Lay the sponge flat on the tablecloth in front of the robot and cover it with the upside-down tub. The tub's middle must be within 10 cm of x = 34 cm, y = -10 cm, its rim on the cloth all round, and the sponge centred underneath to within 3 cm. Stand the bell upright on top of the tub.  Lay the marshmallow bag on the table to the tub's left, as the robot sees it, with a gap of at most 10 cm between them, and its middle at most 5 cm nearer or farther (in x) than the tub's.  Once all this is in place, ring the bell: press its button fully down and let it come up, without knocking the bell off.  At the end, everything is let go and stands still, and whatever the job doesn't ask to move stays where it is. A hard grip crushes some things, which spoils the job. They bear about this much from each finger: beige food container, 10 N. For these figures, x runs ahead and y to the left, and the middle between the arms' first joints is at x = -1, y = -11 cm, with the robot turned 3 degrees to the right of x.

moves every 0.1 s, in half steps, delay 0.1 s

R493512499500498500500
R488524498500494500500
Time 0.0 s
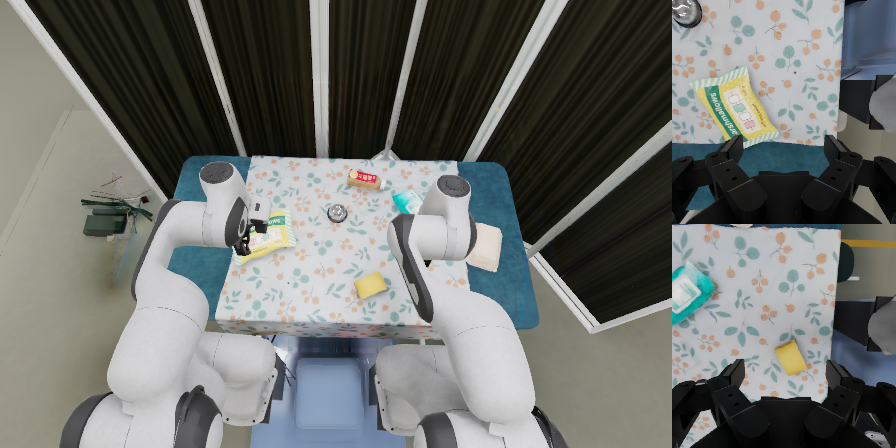C562 R561740356500600500497500400085e556656237 L438739363501600502494502400085e429656244

R477548496500490500500
R465572495500484500500
R456590492498480501500
R449602491498478501500
R451594492497480503500
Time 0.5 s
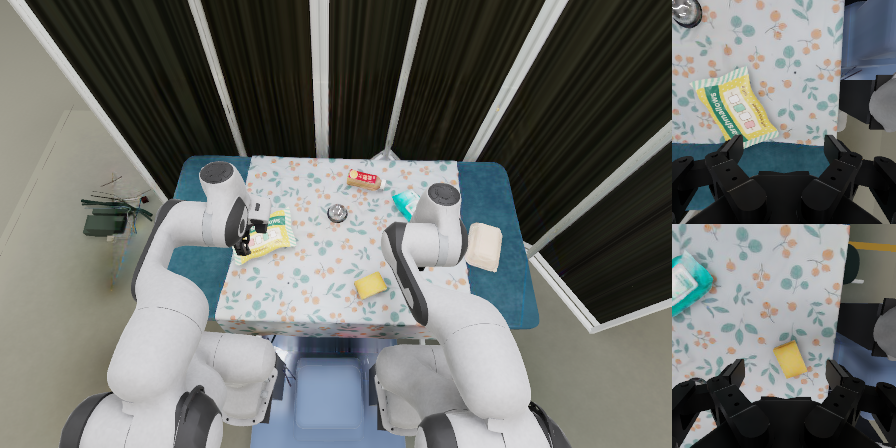C562 R557750355501600501504501400085e557655239 L438739363501600502494502400085e429656244

R449594492497480503500
R448594493497480503500
R448596493497478503500
R445600492497478503500
R444602490495478504500
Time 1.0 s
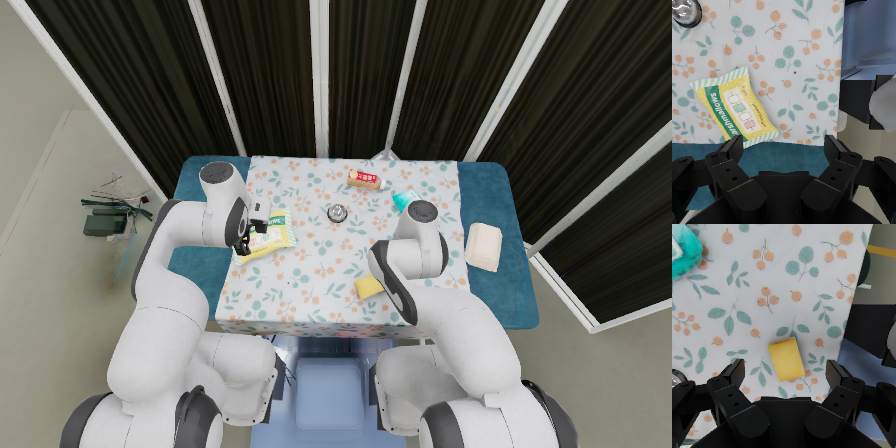C562 R549765354502600502515502401085e558652246 L438739363501600502494502400085e429656244

R446600489495478504500
R446602489495478504500
R447602491495478504500
R449600491494480502500
R451602490494480502500
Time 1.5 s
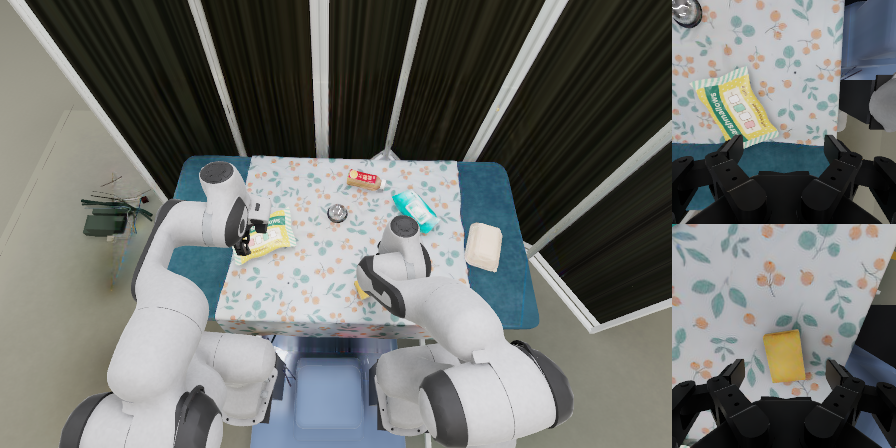C562 R541781353501600502527502404085e557649259 L438739363501600502494502400085e429656244

R455596490494482502500
R461588490494482502500
R473564492494488502500
R477556492494490502500
R481546495497490503500
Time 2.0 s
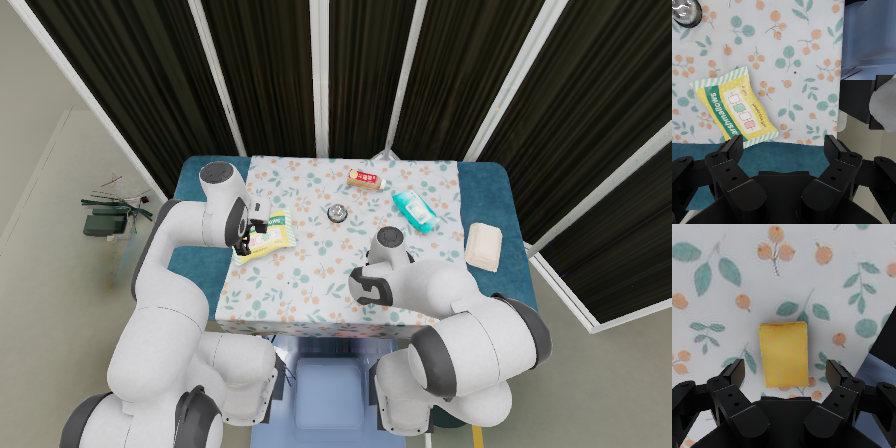C562 R536794352501600501535501406085e555647275 L438739363501600502494502400085e429656244

R482542499497490503500
R482540499496490502500
R483538496496492502500
R486534497496494502500
R487534499498494501500
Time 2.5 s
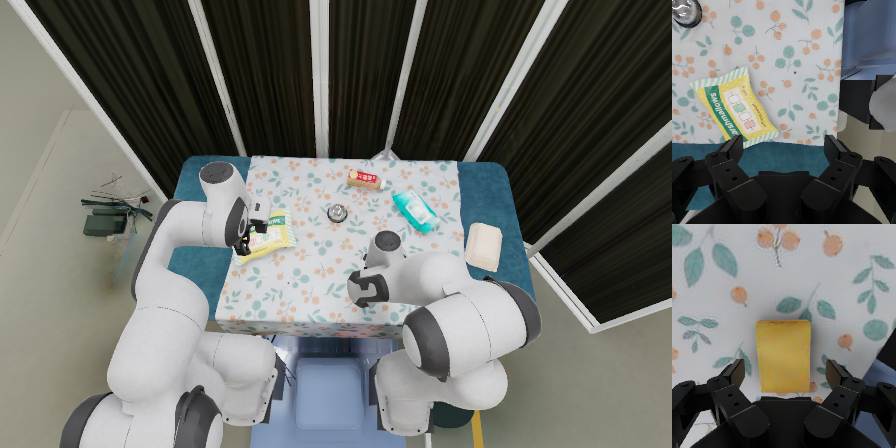C562 R535799352500600501538501408085e553648282 L438739363501600502494502400085e429656244

R487532501
R489532500498494501500
R489528500
R492522501
R492518501
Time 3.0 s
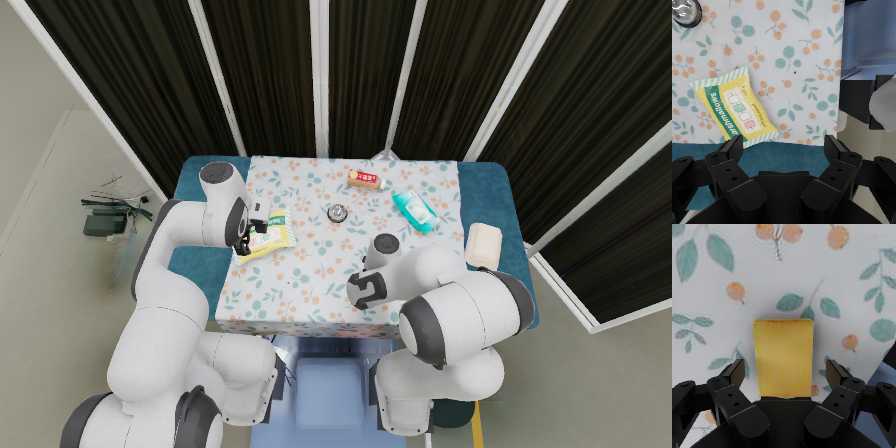C562 R534802351500600501538501408085e552648286 L438739363501600502494502400085e429656244

R492514501
R492512501
R494512500
R494512500
R496510500
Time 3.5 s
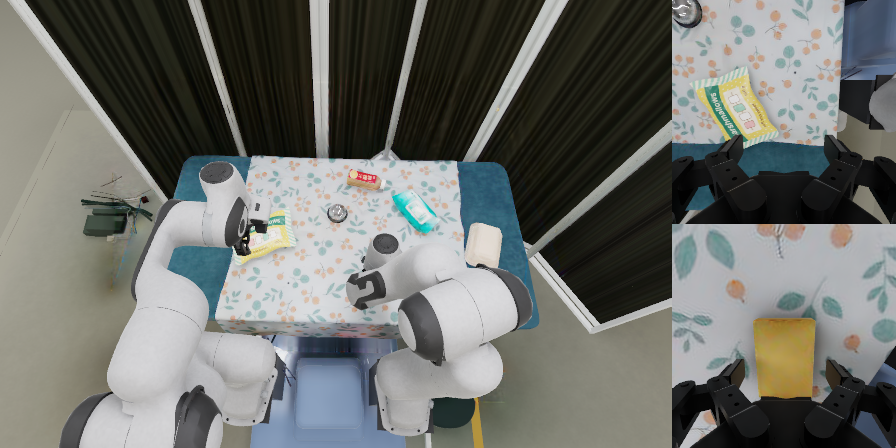C562 R534803351500600501540501408085e552649288 L438739363501600502494502400085e429656244

R498506501
hold
hold
hold
hold
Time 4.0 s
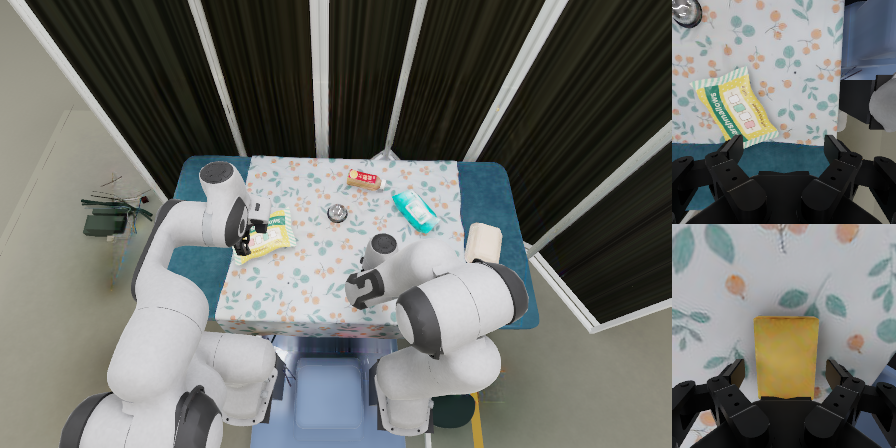C562 R533804352500600500541500409085e551649291 L438739363501600502494502400085e429656244

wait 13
R497504499
R498510501
R497518499
R497524499
R498530496
R500536494
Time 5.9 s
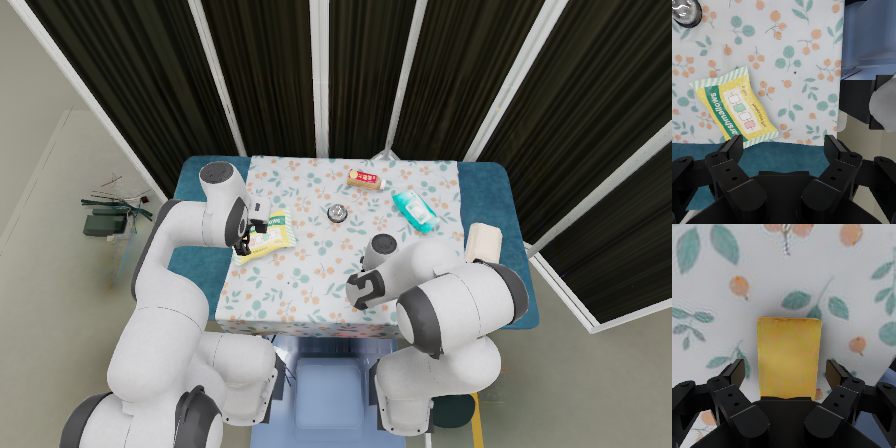C562 R533804352500600501543501410085e552649291 L438739363501600502494502400085e429656244

R498538494
R498540494
R496536495
R497534497
R495528498
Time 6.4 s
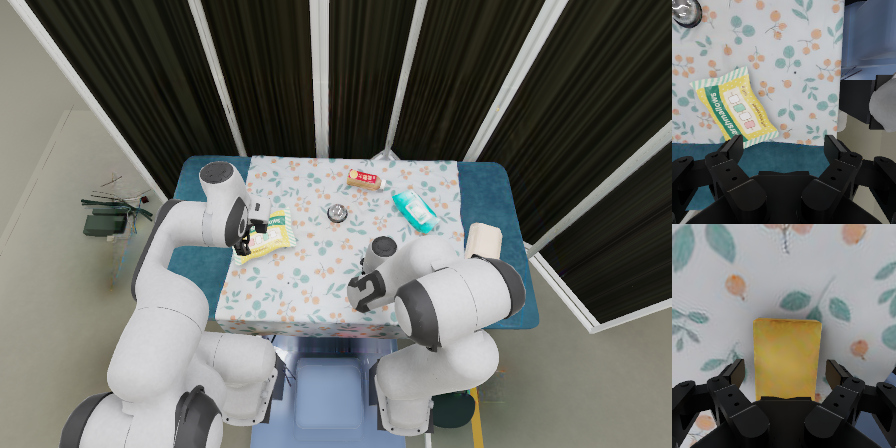C562 R534807352500600501543501410085e551650294 L438739363501600502494502400085e429656244

R496526500
R496524500496504502460
R496522500496504502460
R496522500496504502460
R496522500496504502460
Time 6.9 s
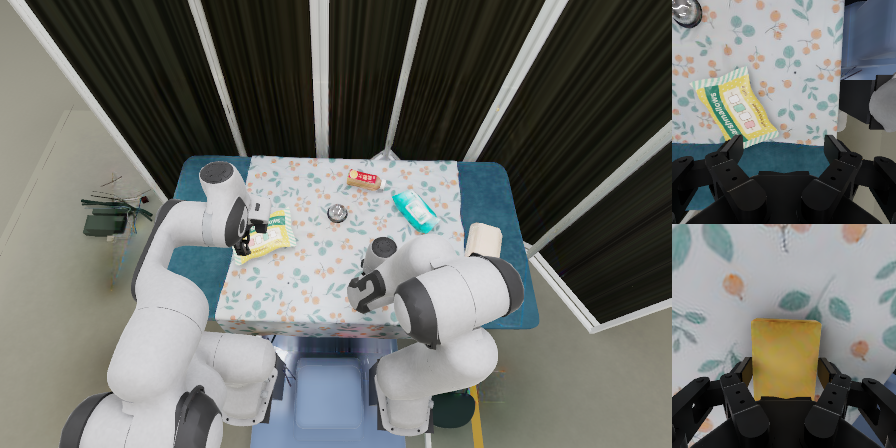C562 R534807352500600501543501410056e551650295 L438739363501600502494502400085e429656244

R496522500496504502460
R496520500496504500460
R496520500496504500460
R496520500
R496520500
R496520500
R496520500
R496506500
R496492500
R486470502496494500490
R477448503496486500490
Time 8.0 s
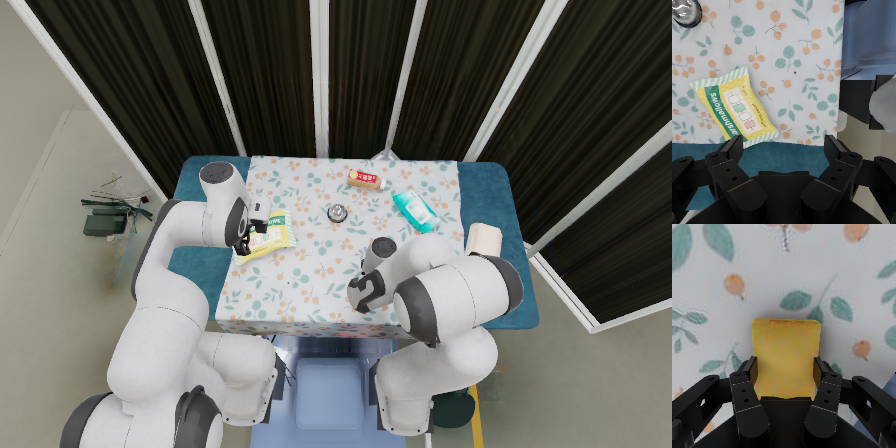C562 R533807352500600501543501410056e551650294 L438739363501600502494502400085e429656244

R460438508497470499490
R449430512500460500490
R436440513500454500490
R429456511498450501490
R425470513498448501490
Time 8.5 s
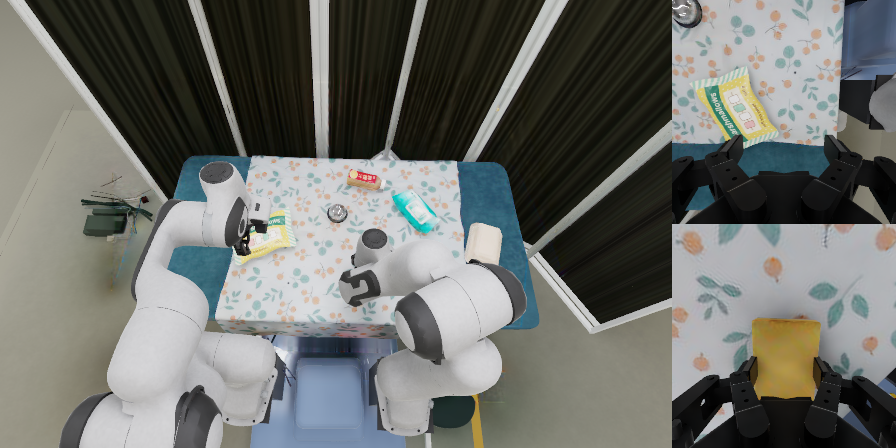C562 R524800355500600501563501422056e550649289 L438739363501600502494502400085e429656244

R425482513496448502490
R424490516496448500490
R422496516494448500490
R421504519493448499490
R420508522493448499490
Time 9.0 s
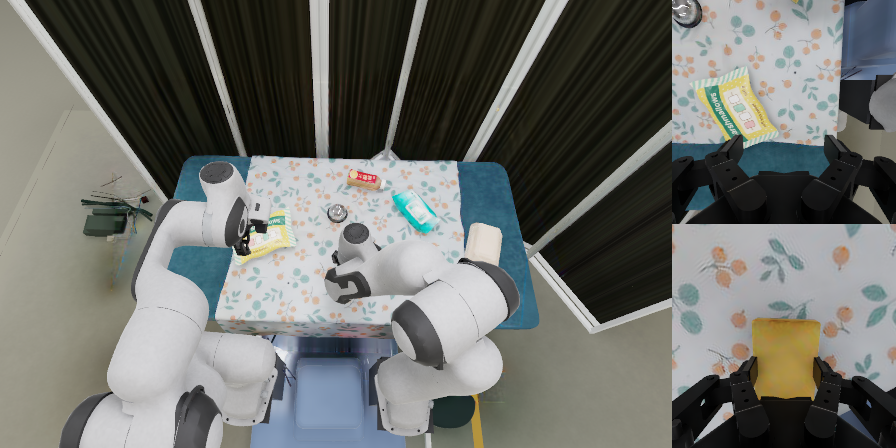C562 R510796359499600503585502448056e548649290 L438739363501600502494502400085e429656244

R420512522493446499490
R423516523494446496490
R427526523494446496490
R433532521494448496490
R452530515494460496490
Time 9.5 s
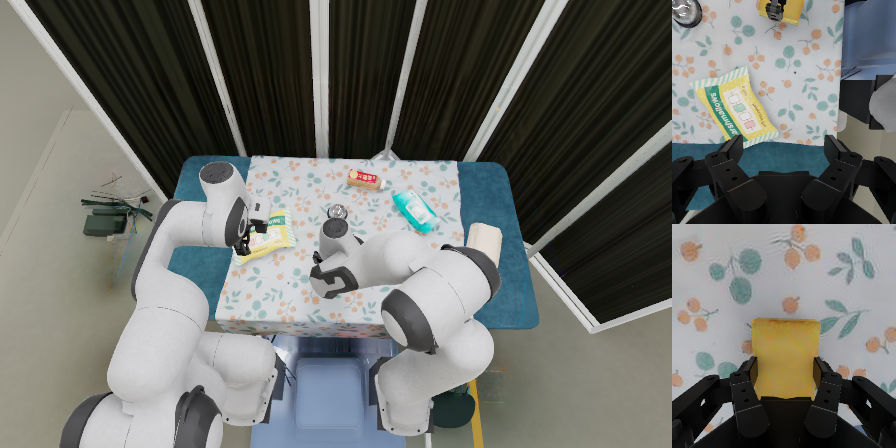C562 R497798362499600502598502478056e544652297 L438739363501600502494502400085e429656244

R470538510495466498490
R484542509495468498490
R490542506497470497490
R492532507497478499490
R495528509500488500490
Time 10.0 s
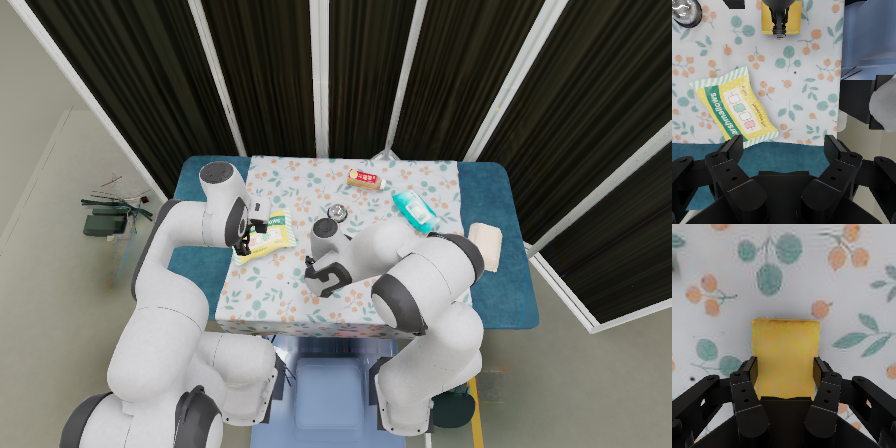C562 R493804363500600500600500496056e541655304 L438739363501600502494502400085e429656244

R497524508500492500490
R499524509
R500524506
R499518507
R500520504
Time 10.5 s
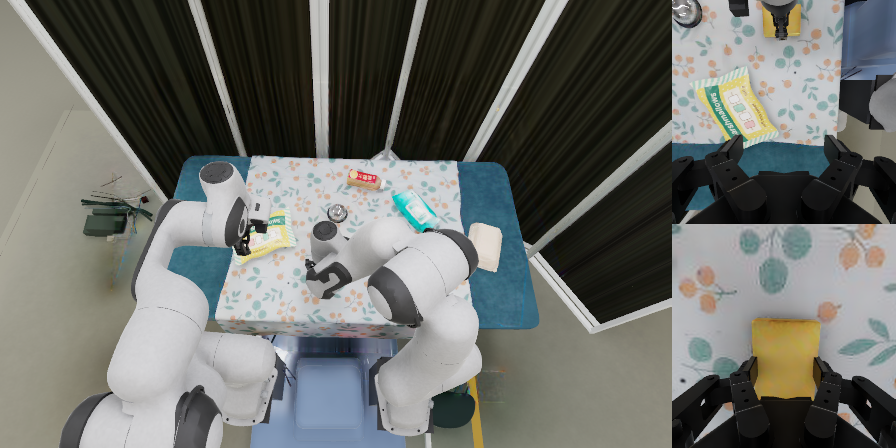C562 R493808363500600500600500499056e539657307 L438739363501600502494502400085e429656244

R500522504
R501524502
R501524502
R502522499
R502522499
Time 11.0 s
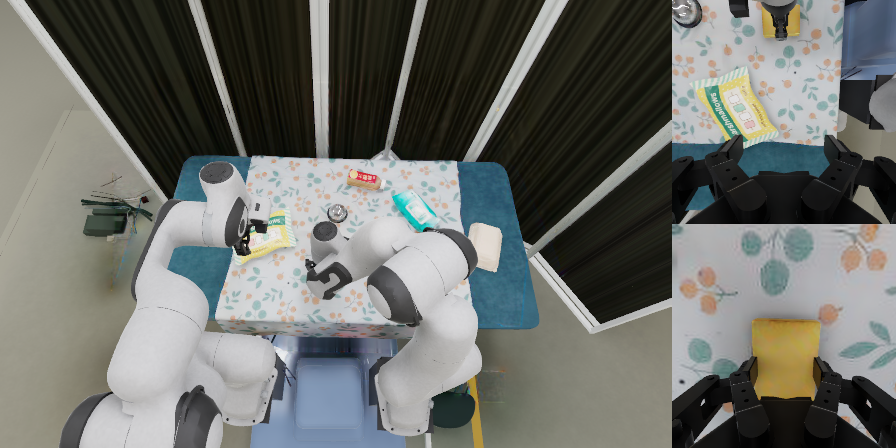C562 R493808363500600501600500500056e539657308 L438739363501600502494502400085e429656244

R502522499
R502522499
R502522499
R502522499
R502522499
R502522499497502499529
R502522499497502499529
R502522499497502499529
R500522500497502499522
R497514503500500500510
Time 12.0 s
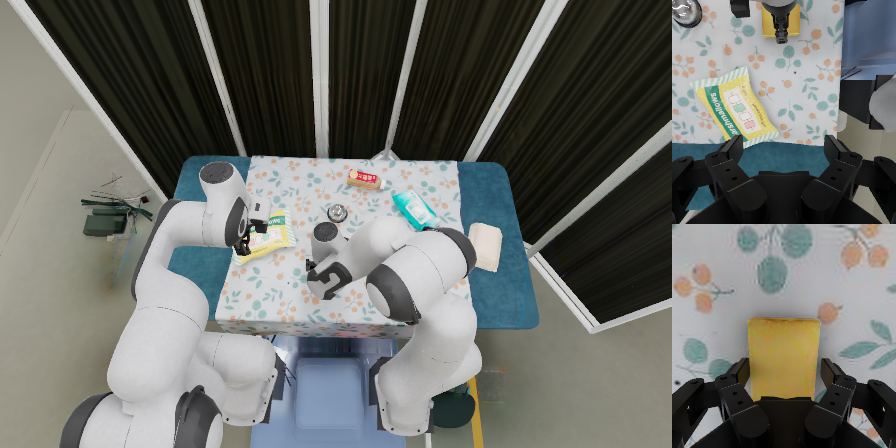C562 R494810362500600500600500500085e539658309 L438739363501600502494502400085e429656244

R493502505
R494494507
R497490503
R501490502
R504492498
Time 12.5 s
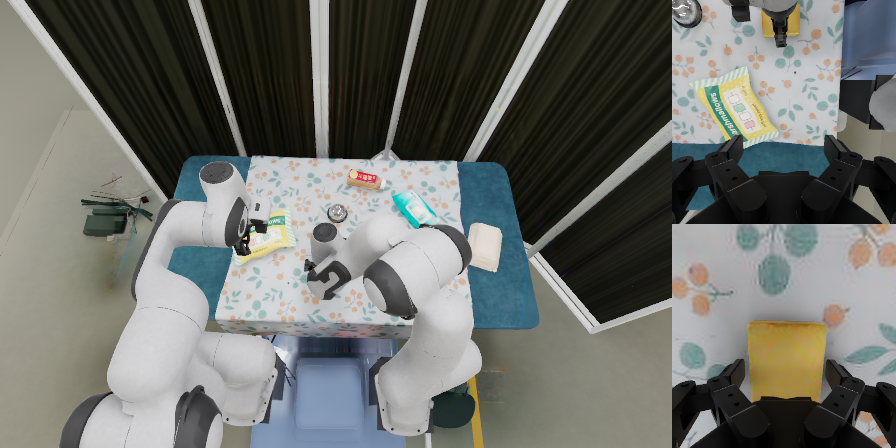C562 R492811363499600500600501500085e538658310 L438739363501600502494502400085e429656244

R506494498
R506494498
R505478496
R506464493
R507436491
R511412485
R526390485497502499500
R547376488
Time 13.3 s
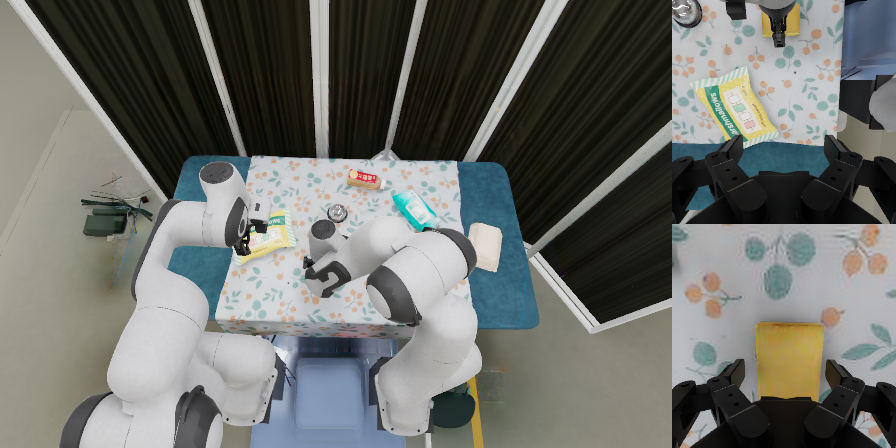C562 R492803364500600501600500499085e541656305 L438739363501600502494502400085e429656244

R577402493498510501465
R600434496498516501465
R611466498498522501467
R587488491496516502482
R584498494496518502500
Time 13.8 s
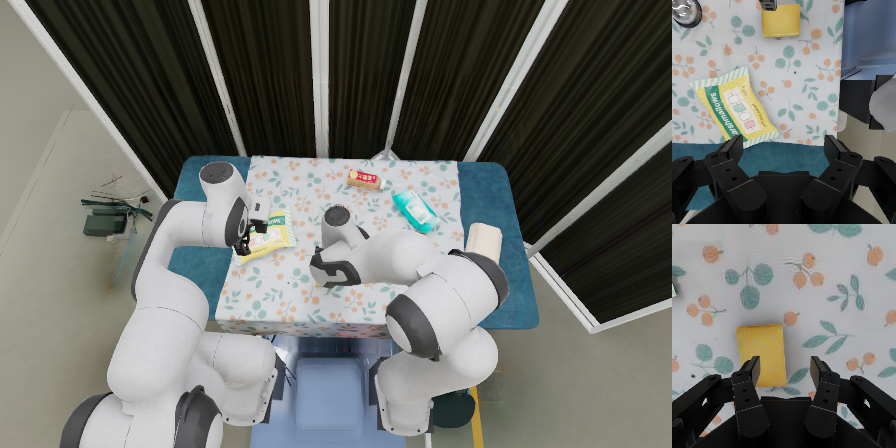C562 R506791367501600502599499488050e547650292 L438739363501600502494502400085e429656244

R583498497497520503500
R591496502497524503500
R573494499499518503500
R575492500500520504500
R580492500500520504500
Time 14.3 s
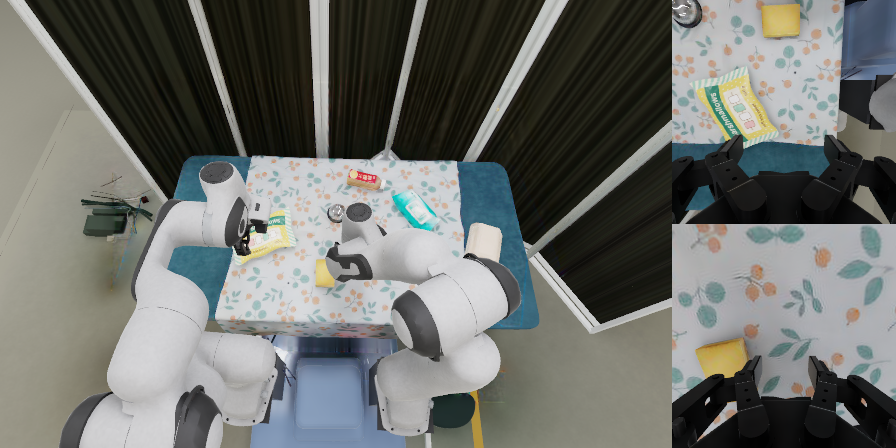C562 R519791369502600500597498475050e550649291 L438739363501600502494502400085e429656244

R591492502500524504500
R573492499502518504500
R574492500502520504500
R576492501502520504500
R588492503502524504500
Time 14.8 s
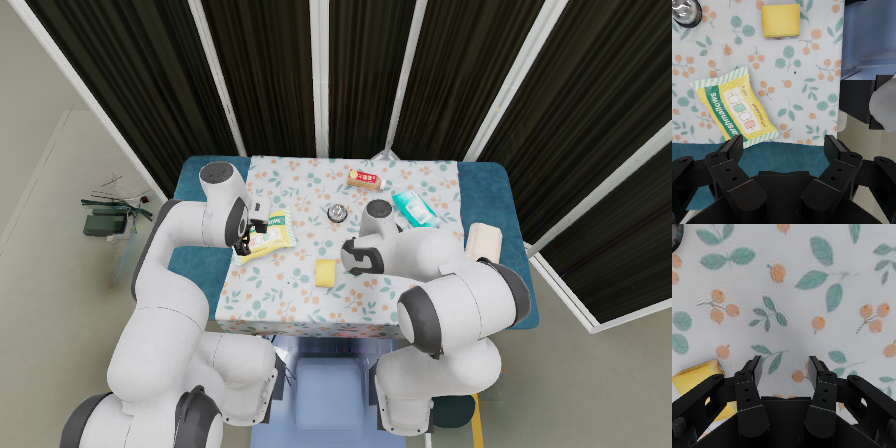C562 R533791372502600499592498462050e553649290 L438739363501600502494502400085e429656244

R569492500502518504500
R574492500502520504500
R576492501502522504500
R588492505502524504500
R570492502502518504500
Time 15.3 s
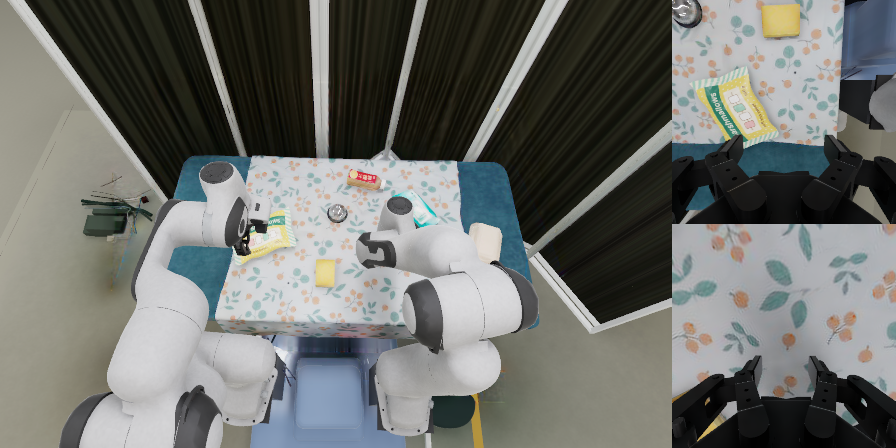C562 R548791374501600499586499448050e555649290 L438739363501600502494502400085e429656244

R571492504502520504500
R573492509501520502500
R585494513501524502500
R567494512501520502500
R572498512501520502500
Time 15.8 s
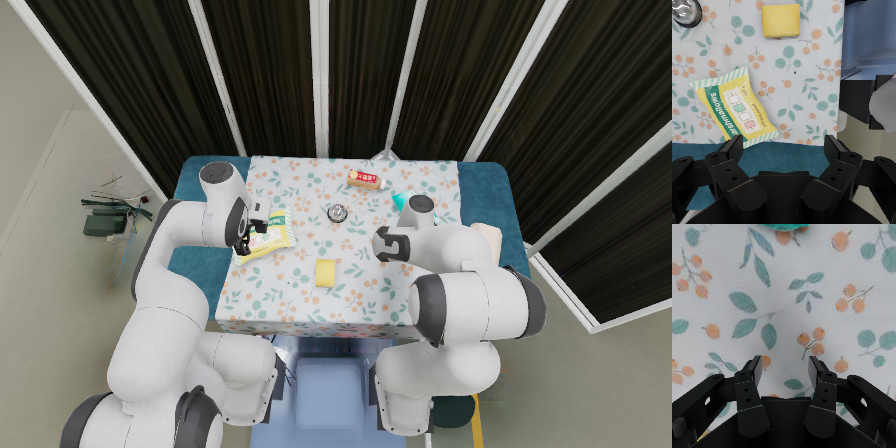C562 R562790376501600500577500436050e558649291 L438739363501600502494502400085e429656244

R574500513499522503500
R587502517499526503500
R566506514498520501500
R571510515496522502500
R573514516494524502500
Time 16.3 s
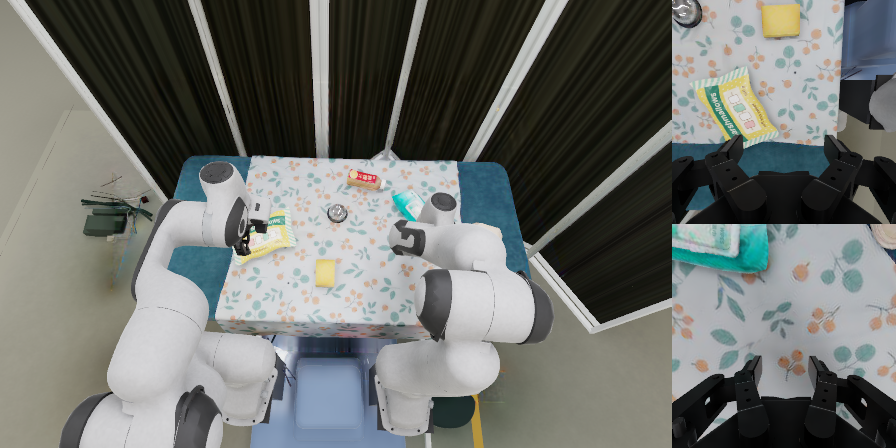C562 R575788378501600502568501427050e561649291 L438739363501600502494502400085e429656244

R586516519494528502500
R570516517494520502500
R572516518494522502500
R575516519495524504500
R586516521495528504500
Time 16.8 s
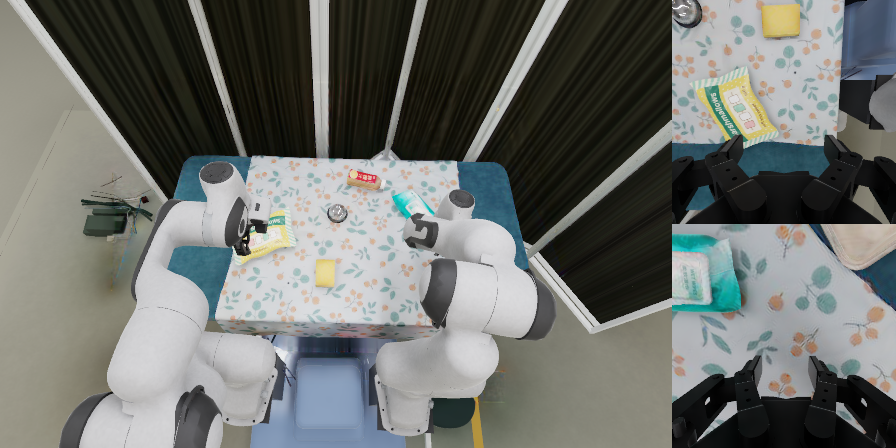C562 R589788381502600502557501418050e563650295 L438739363501600502494502400085e429656244

R567516516495520504500
R570516517496522506500
R570516519496524506500
R583516523496528506500
R564516519496522506500
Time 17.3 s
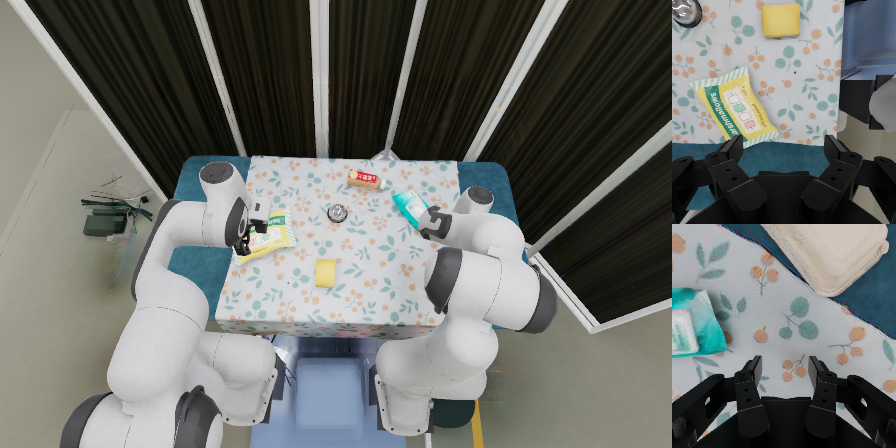C562 R604788383502600501545500410050e566652300 L438739363501600502494502400085e429656244

R568516520496524506500
R571518521498526505500
R583518523499530507500
R564518519499522507500
R570518519497522508500
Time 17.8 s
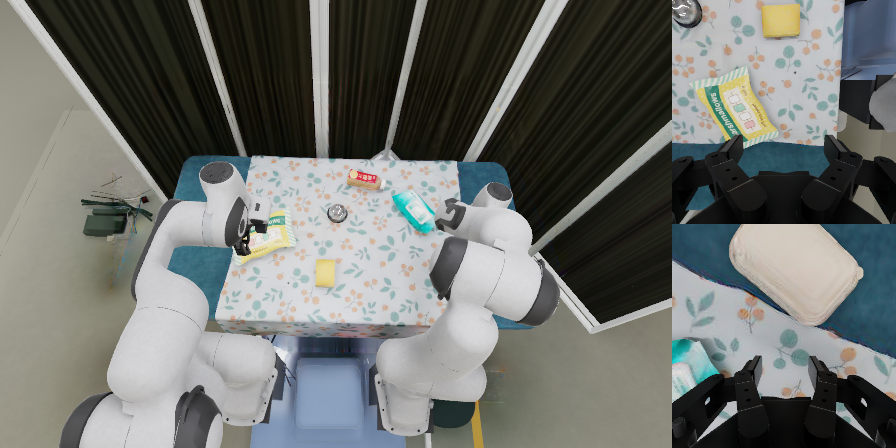C562 R618788386503600501531500405050e570655305 L438739363501600502494502400085e429656244

R574518522496524506500
R583516524499528507500
R593518527499530507500
R590522526499530507500
R581524523499526507500
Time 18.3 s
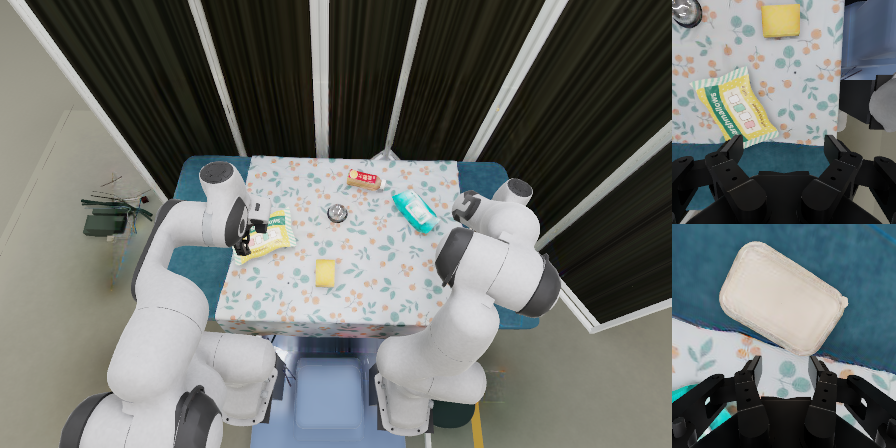C562 R633788389503600501515500401050e574658310 L438739363501600502494502400085e429656244

R551526520499518507500
R538530519499516507500
R528532517499514507500
R528532515500514506500
R527530513501512508500
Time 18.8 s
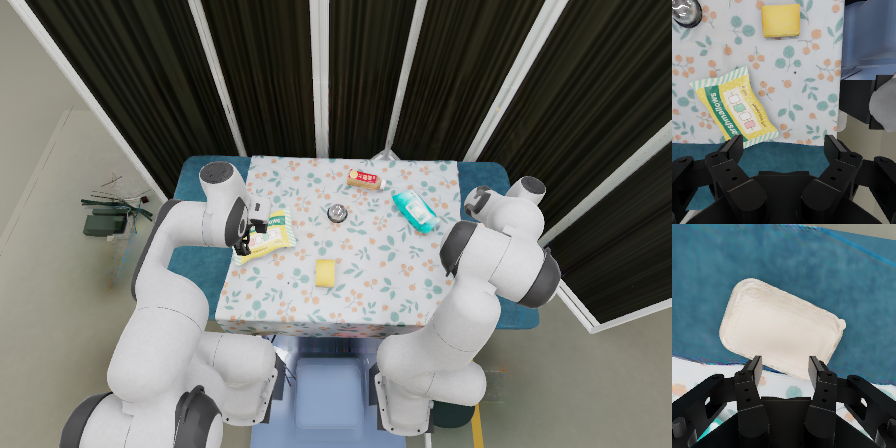C562 R642790391503600500506500400050e578662316 L438739363501600502494502400085e429656244

R525528509501510508500
R518530508501508508500
R513532506500506506500
R507534508500506506500
R506536509501506508500
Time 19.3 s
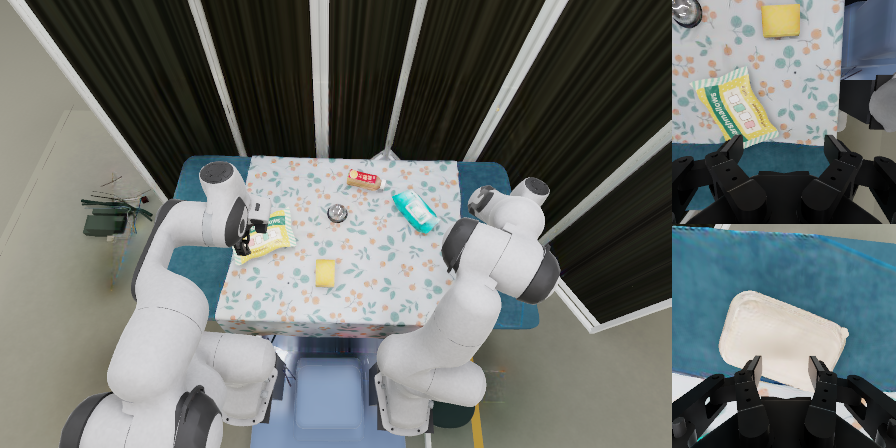C562 R645793392503600499502499400050e579664318 L438739363501600502494502400085e429656244

R506532509501506508500
R506526509502504506500
R505522507502504506500
R503518507502502506500
R503516507502502506500
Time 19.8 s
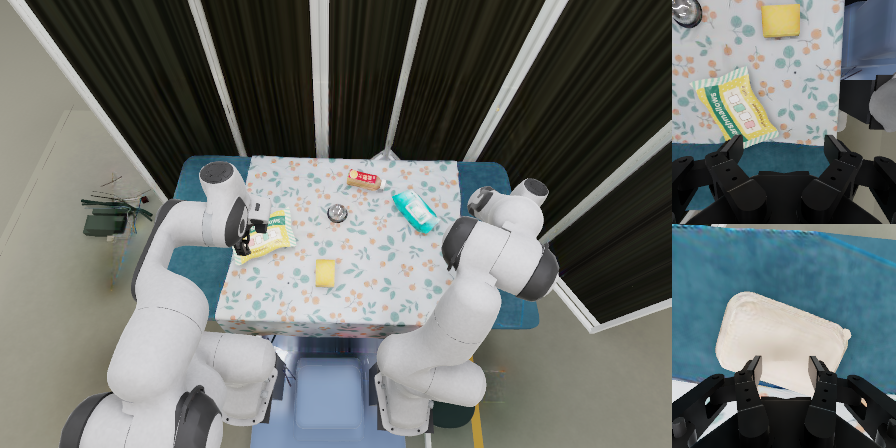C562 R645795392503600499501499400050e580666320 L438739363501600502494502400085e429656244

R503516507502502506500
R502516506502502506500
R502512504
R501508502
hold
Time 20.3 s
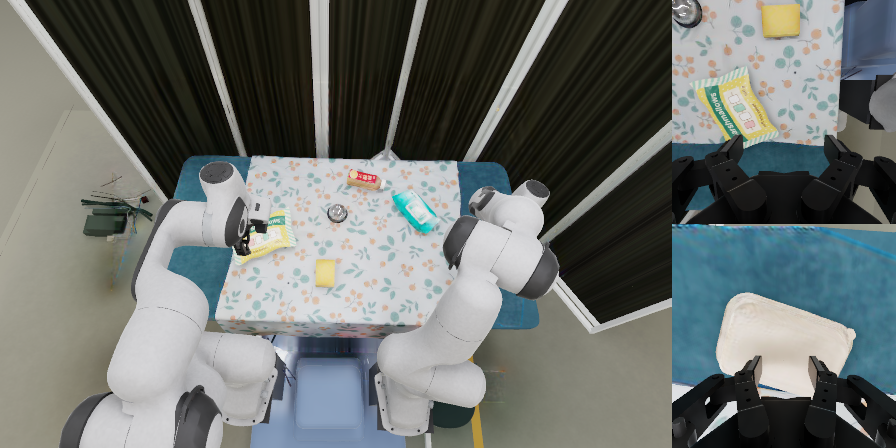C562 R646797393500600500498500400050e581667321 L438739363501600502494502400085e429656244

R498496501
R496494502
R496496500
R497496497
R497496497
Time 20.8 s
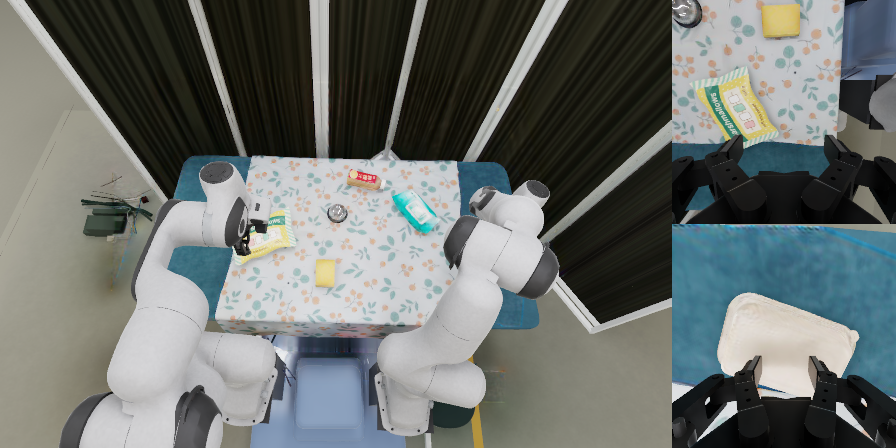C562 R646797393500600500500500400050e582667321 L438739363501600502494502400085e429656244

R497496497
R497496497
R497496497
R498496496
R498496496
R498496496
R498496496
R498496496
R498496496
R498496496
R498496496
R498498496
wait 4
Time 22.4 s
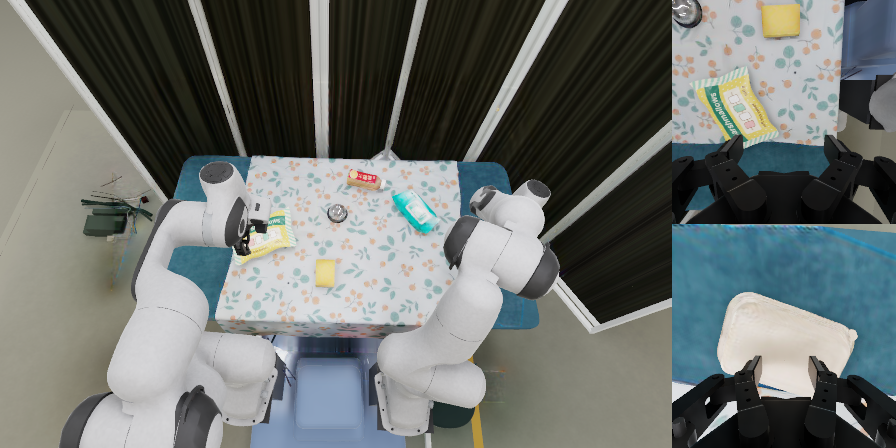C562 R646797393500600500500500400050e582667321 L438739363501600502494502400085e429656244

hold
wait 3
R501508502
R501520502
R502532504
R502542506
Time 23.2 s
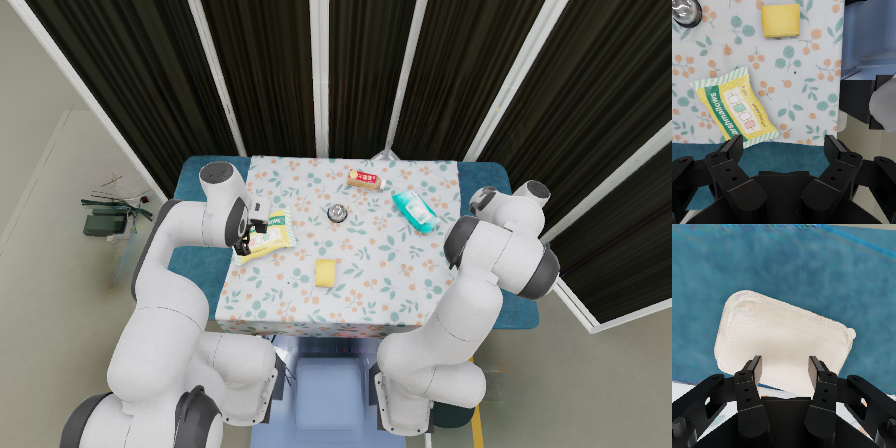C562 R645797392499600499500499400050e582667321 L438739363501600502494502400085e429656244

R504550509
R507558512
R508560514
R510560515
R510558515
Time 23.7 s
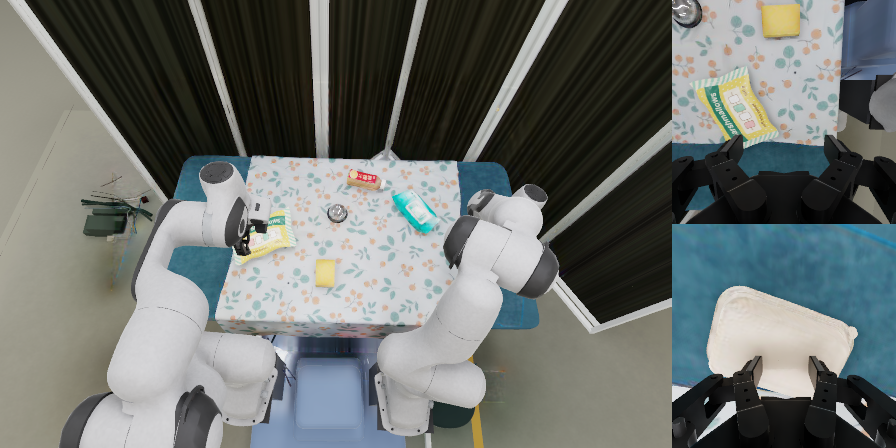C562 R645800391499600500500500400050e582667321 L438739363501600502494502400085e429656244

R510556515
R506554510
R503554507
R496552500
R486548493
R475546482
R465542471
R449540458
R434538445
R421540433493500505500
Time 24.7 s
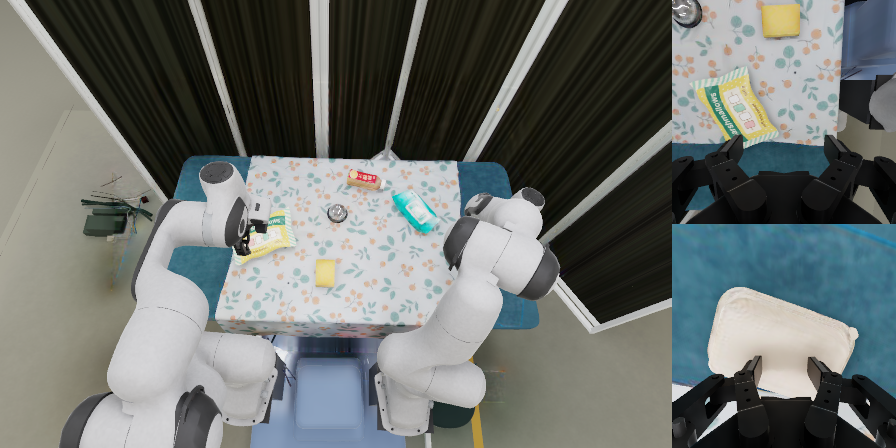C562 R643800389502600503500503400050e580665319 L438739363501600502494502400085e429656244

R414536427493500505500
R413536423493500505500
R413534423493500503500
R413534423493500503500
R413530425493500503500
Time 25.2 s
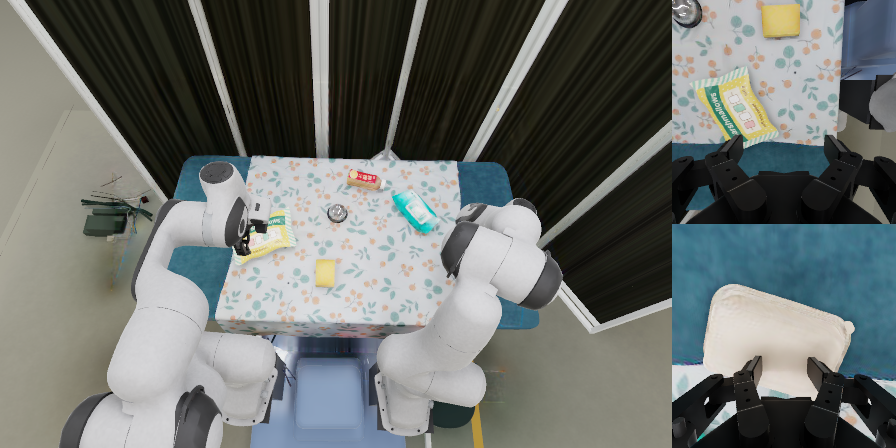C562 R633800380501600504500504400050e577660313 L438739363501600502494502400085e429656244

R416532426492502501500
R415528424490502502500e477480470
R419530427490502502500
R425526433492502501500
R441522446494502500500
